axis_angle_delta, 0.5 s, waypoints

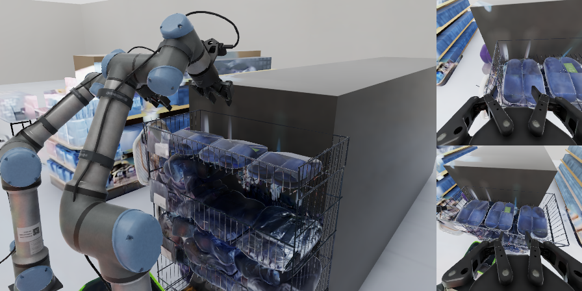R 468 -315 1466, 70 15 -70, 21 -98 0, 52. L 566 114 1373, 71 7 -71, 6 -100 -4, 80. Camera -279 -1003 1648, 69 65 -31, 68 -73 0

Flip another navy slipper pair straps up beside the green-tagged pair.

right position: 0.0 0.0 0.0; rotation: -0.90 -0.24 -0.36 0.1; gripper: 5.2
left position: -1.0 0.0 0.4; rotation: -0.69 -0.26 -0.67 1.2; gripper: 8.1
